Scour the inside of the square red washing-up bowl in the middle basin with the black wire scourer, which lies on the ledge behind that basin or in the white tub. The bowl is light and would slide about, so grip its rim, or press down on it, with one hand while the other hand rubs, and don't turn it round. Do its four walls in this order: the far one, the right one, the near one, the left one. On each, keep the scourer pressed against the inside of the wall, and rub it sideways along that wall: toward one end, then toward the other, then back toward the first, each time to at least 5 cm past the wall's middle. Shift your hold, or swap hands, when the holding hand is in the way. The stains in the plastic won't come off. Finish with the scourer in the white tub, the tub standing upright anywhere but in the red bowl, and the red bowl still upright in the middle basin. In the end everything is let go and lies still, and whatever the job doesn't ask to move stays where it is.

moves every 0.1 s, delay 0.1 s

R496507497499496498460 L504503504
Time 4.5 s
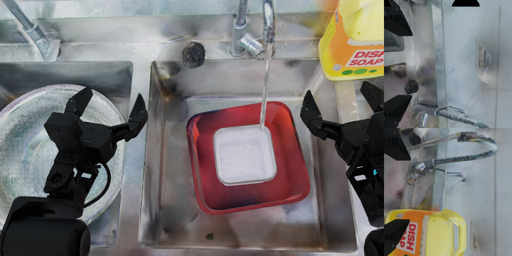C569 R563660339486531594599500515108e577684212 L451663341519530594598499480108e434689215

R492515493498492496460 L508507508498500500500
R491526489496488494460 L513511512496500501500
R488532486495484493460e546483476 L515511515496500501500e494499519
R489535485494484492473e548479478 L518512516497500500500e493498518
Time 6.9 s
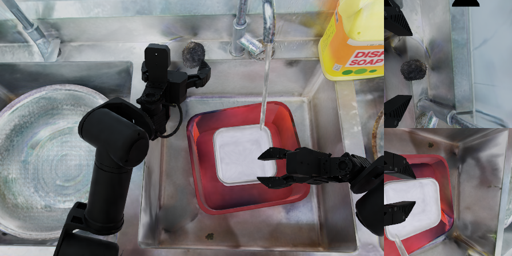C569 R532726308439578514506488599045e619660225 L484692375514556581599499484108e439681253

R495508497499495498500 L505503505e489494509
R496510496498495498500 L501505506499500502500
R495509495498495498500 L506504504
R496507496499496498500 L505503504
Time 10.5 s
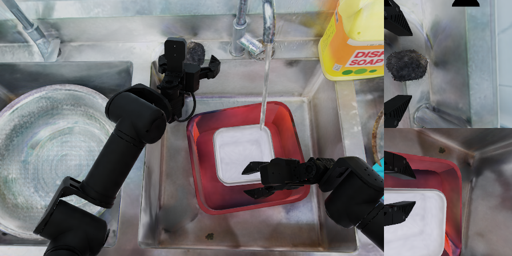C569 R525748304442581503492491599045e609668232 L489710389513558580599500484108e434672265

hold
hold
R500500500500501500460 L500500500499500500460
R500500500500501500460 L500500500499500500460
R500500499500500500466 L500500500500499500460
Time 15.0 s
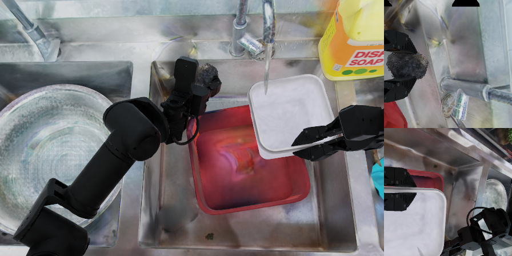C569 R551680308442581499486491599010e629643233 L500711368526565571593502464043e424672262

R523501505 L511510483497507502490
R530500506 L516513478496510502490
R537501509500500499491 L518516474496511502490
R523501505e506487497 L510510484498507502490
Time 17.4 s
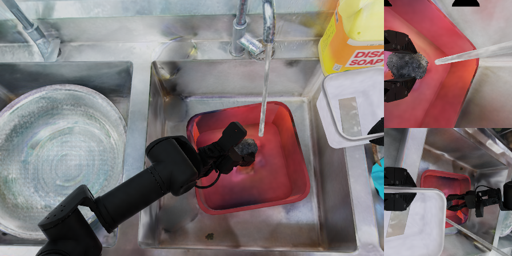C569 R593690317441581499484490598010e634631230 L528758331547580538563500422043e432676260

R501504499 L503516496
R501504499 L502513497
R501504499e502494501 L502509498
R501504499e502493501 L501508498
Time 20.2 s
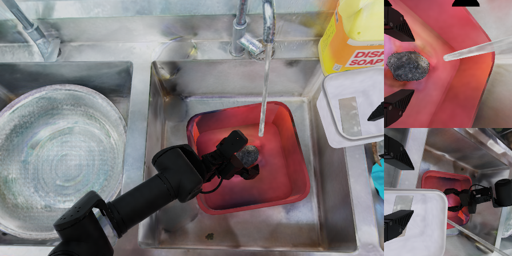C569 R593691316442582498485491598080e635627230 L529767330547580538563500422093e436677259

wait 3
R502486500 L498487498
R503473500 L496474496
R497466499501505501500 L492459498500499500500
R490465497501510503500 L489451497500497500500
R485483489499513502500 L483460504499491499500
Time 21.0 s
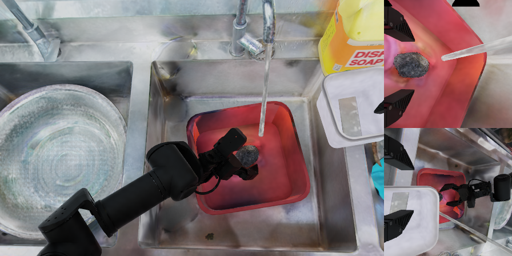C569 R590676318438578506494488599080e636613228 L525753327545581538565500424093e430676258

R482501484497515502500 L477474507497486499500
R481508479496516503500 L473488509495484500500
R478501484499516504500 L475493511495483500500
R477499486499516505500 L476496511496483501500
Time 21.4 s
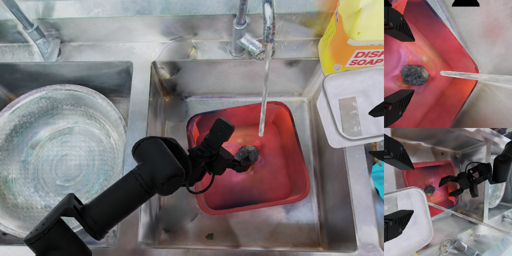C569 R582676313437575521519490598080e634587224 L515747331536583542580496440093e426677254

R476499486499516505500 L477496510496484500500
R476499487499516505500 L476496510495483500500e510510486
R475498487499516505500 L475497510495483500500e512510487
R474500487500516505500 L477497509495483499500
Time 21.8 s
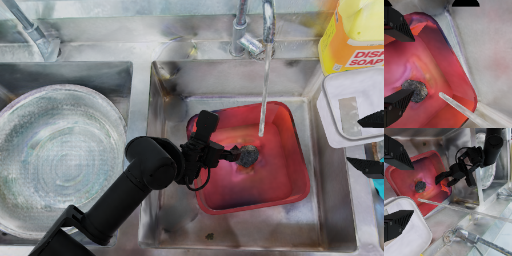C569 R572676310439570537545493589080e631578219 L506745334525586544592493461093e429681249

R473501487500516505500 L474497510495483500500
R471507489498516504500 L475498510495483500500
R469513492497516503500 L474498510495483501500
R468520495496512502500 L478499508495485500500
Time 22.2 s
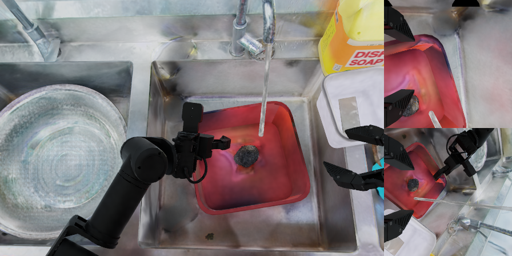C569 R563679307448568552567496574080e632579218 L495744338513589543599493486093e433683247

R470526498495509501500 L482499507496487500500e499499502
R473526501496508500500 L482500506497488500500e496498504
R475527502495505499500 L481499507498490501500
R478529505495502498500 L483499506497489501500
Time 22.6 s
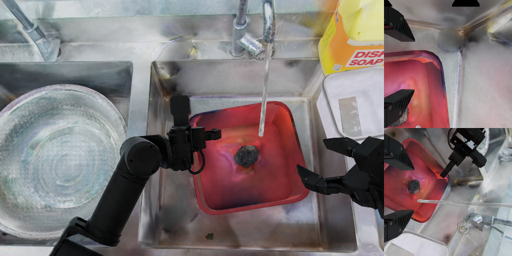C569 R553691307456573552576499565080e636597224 L488743341506591540600493503093e435683247

R481528510496503498500 L484499506496488500500
R486515507498502500500 L491500504498493499500e495497505
R487514508498501500500 L496500503e488496506
R491526511496501497500 L497501500
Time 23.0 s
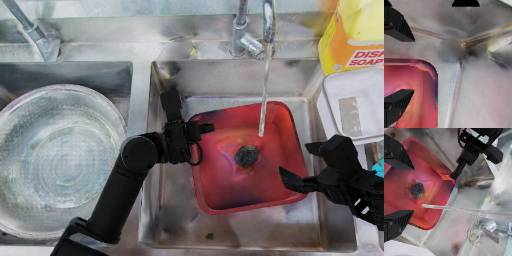C569 R549702309461578549578499563080e636623228 L484743343502592538599492514093e435683248

R484528513495501498500
R489515510
R489516509498501499500
R491527510496501496500 Le491496506
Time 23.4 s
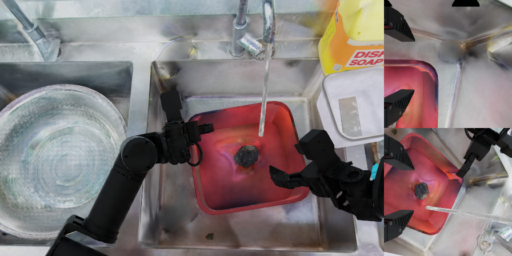C569 R546711312465582545579499562080e629642233 L484743342502592538599492514093e433682248

R485532509494500497500 Le490495506
R490517509497500498500
R491518508497501498500
R489527510496501497500
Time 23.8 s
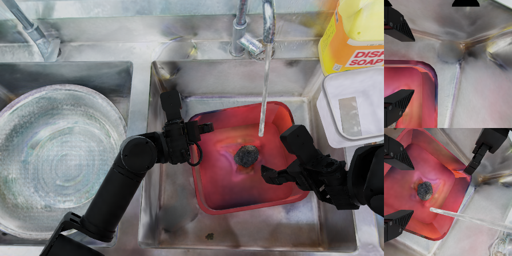C569 R542722315469586540579500561080e621652239 L484743343502592538599493514093e431681249

R487530508495501497500
R491518506496500498500 Le492496505
R493515506497500498500 Le492495506
R493515507498500498500
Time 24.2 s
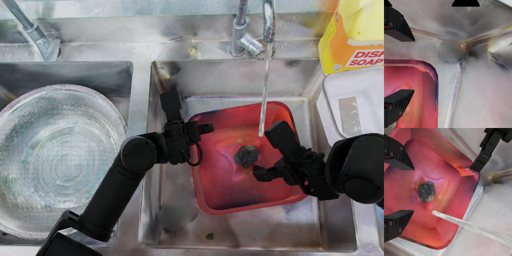C569 R539731318473590535580500561080e614659244 L483743343502592538599493514093e430681250

R492515505498500498500
R494512504498500498500
R495509504
R496507504499500499500
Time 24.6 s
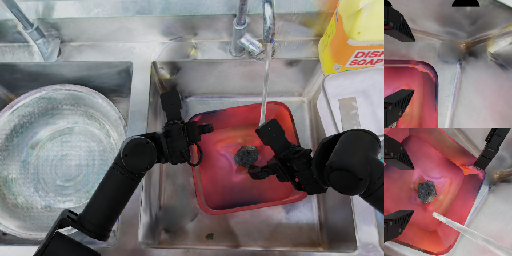C569 R537737319476591532580500560080e609661247 L484743342502592538599492514093e429680250

R496506503498501499500
R496506503 Le495496504
R496506503 Le494496505
R496506502499500500500
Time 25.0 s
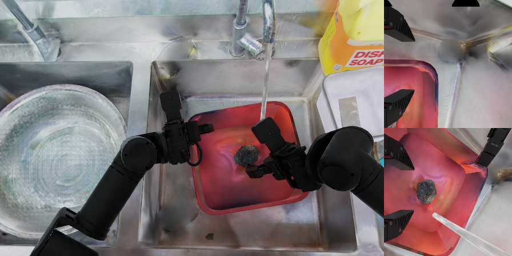C569 R536740320477592531580500560080e607663249 L483743343502592538599493514093e428680251

R497503502
R498500501
hold
hold
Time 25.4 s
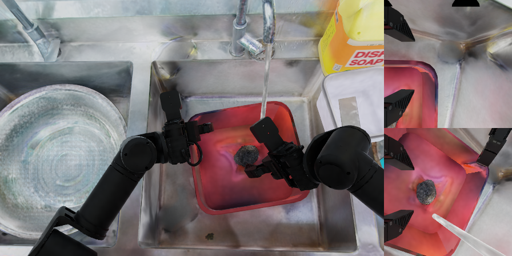C569 R536741320477593530580500560080e606663249 L484743342502592538599493514093e428679251

hold
hold
hold
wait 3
R499501502500495499500 L496506500500500500460
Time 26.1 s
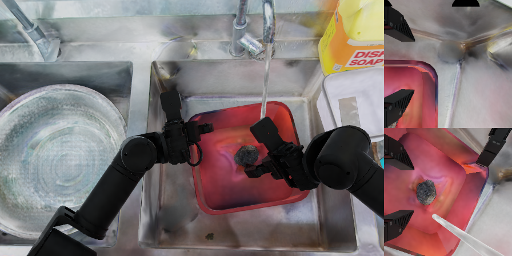C569 R535741320477593530580500560080e606662250 L484743343502592538599493514093e427679251

R498503503499491498500 L492513500500500500460
R500504505499487496500 L492520503499500501460
R501505507499484495500 L496524505499500501461
R502505508499484495500 L500523508500500500475
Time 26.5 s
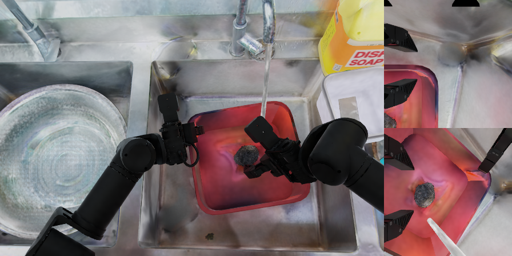C569 R533742321475594524567499574080e605659256 L481750344501593538599493514046e427679252

R502506508499484495500 L501523507500500500485
R502506507499483496500 L501513504500500500495
R502505507499483496500 L501504501
R503506508499484495500 L502499501
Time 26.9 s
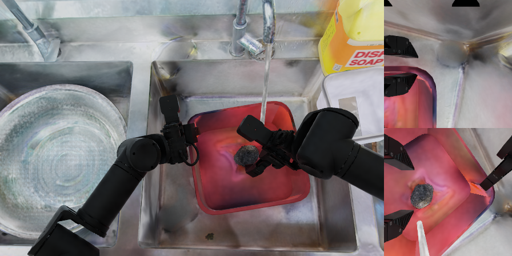C569 R533745324475596515547498588080e604652264 L481756346501593538599493514031e429679253

R501506508500484495500
R499506507500483495500
R500506506499483495500
R500506507499483496500
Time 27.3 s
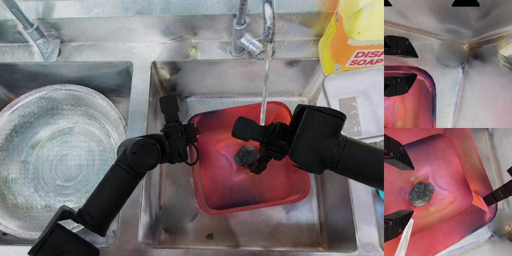C569 R532747326478597508523497597080e601647270 L481756346501593538599493514031e429679254

R500506507499483496500
R501507507499484495500 Le496497503
R500506507499484496500 Le496497504
R500510507499483496500 L497501500
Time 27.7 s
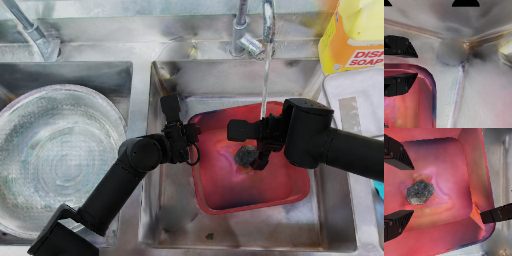C569 R531749329482598501498498600080e596643275 L481755346502592538599493514031e429678254

R501514507499483495500 L499501500
R498524503499490497500
R497529502500497499500
R499530497499499499500
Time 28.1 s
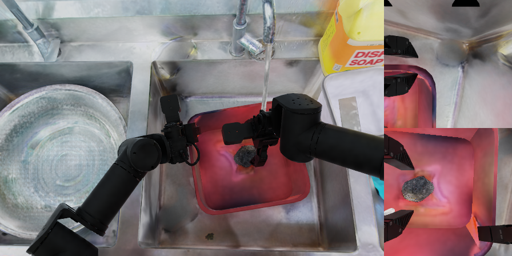C569 R530757331486599498482499598080e590644278 L481755346502592538599493514031e428678254

R500518497
R499514498
R499515499
R498516498
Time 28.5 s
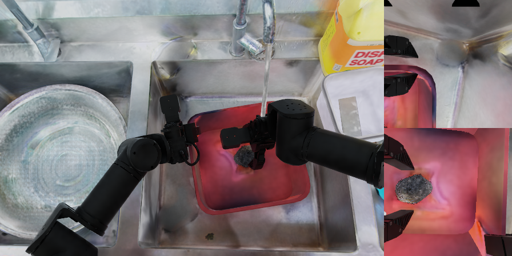C569 R529764331486599498481500598080e585648278 L481756346502592538599493514031e428678254

R499513498
R499510499
R499508499
R499508499
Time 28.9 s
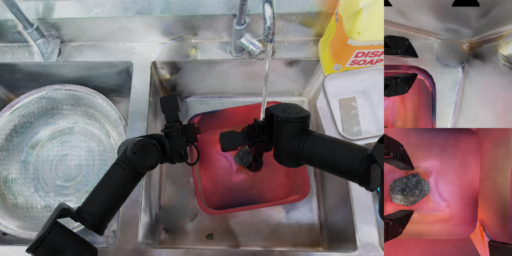C569 R529768330486599497482500598080e582651277 L481756346502592538599493514031e428678254

R499508499
R499508500
R499505500
R500502500 Le497497503
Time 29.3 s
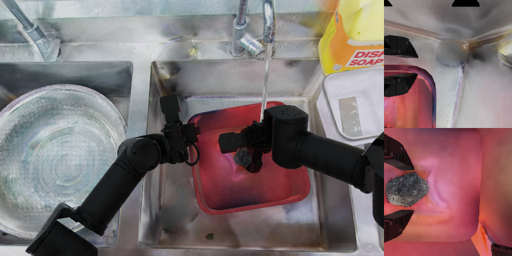C569 R529771330487599497481500598080e581652277 L481756346502592538599493514031e428678254

Le497497503
hold
hold
hold
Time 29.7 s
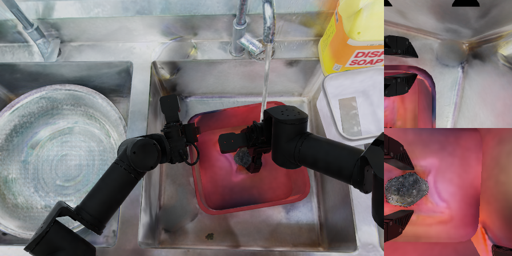C569 R529771330486599497482500598080e580652276 L481756346501592538599493514031e427677255

hold
R500501500500500500460 L500500499500500500470
R500500500500500500460 L500500500500500500470
R499500499500499500460 L500499500500500500479
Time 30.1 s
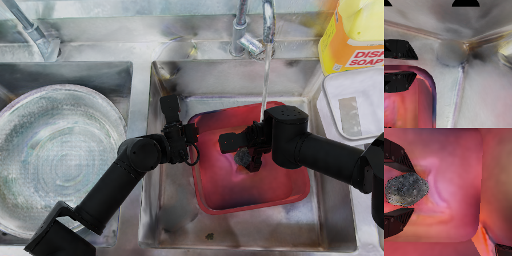C569 R529771330486599497482500598053e580652276 L481756346502592538599492514008e427677255

R499500499500499500460 L500500500500500501494
R500500499500500500460 L500500500500500501494
R500500499500500500460 L500500500500500500494
R501500500500500500460
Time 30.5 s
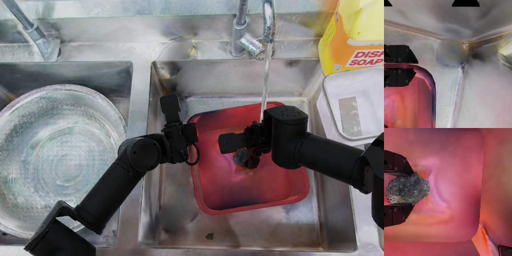C569 R528771330486599498481500598047e582652276 L481755346501592538599493514008e427677255

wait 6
R500490500501502501490
R500479500502503502490
R497481502505508506490
R496490503508513508490
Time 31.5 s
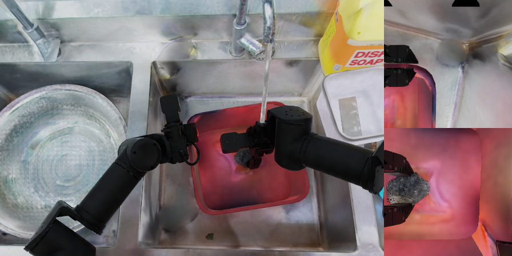C569 R529765331483598503488495599047e587651274 L481755346501592538599493514008e427677255

R499496498507514509490
R497496496507514510490
R498496498507515509490
R498496497507514509490
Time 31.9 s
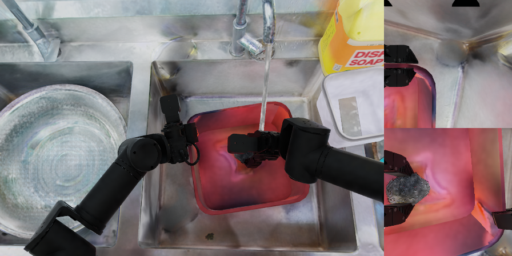C569 R529764331473594520511483598047e597654267 L481755346501592538599493514008e427677255

R497496498507514509490
R499497497507514509490
R497496498507514509490
R498497499506515509490
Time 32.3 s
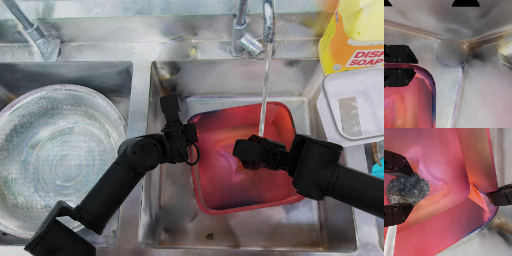C569 R529762332467587537534474591047e602659259 L481755346501592538599493514008e427677255

R496498502505516508490
R496499504504516507490
R491499507504517508490
R489500510503517508490
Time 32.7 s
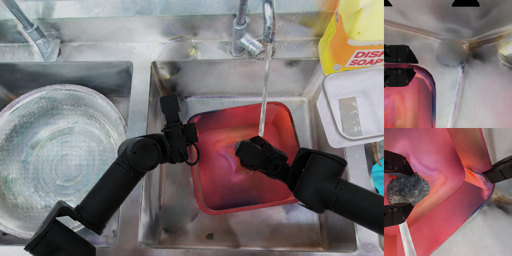C569 R528761335469580552557472577047e601665252 L481755346501592538599493514007e427677255

R489502512501517506490
R490502515500518506490
R488502516499518506490
R490503516499518506490
